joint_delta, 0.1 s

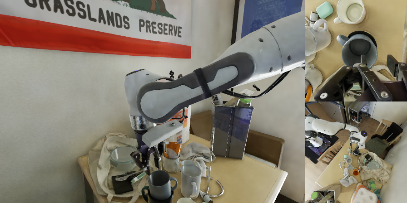R joints 17 38 12 -79 -14 107 30, 632 276 217, -8 -15 -99, -3 99 -14, 41. Camera 263 565 562, 77 -60 -21, -61 -79 1

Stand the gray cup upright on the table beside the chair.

R508521494524490504512501
